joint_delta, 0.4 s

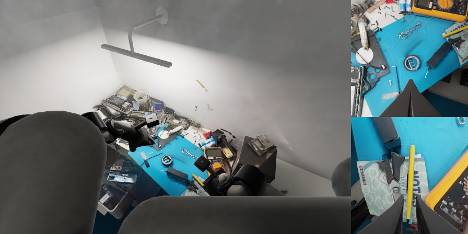R joints 21 46 -34 -143 10 70 2, 303 -63 55, 29 28 -92, 69 -72 0, 16. L joints -13 78 -34 -130 26 25 -36, 422 156 174, 19 -58 -79, -95 -31 0, 0. Torso joints 720. Base. Camera 65 61 680, 70 0 -71, 1 -100 0

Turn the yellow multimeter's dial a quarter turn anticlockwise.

R297523378564484536374499 B500500500
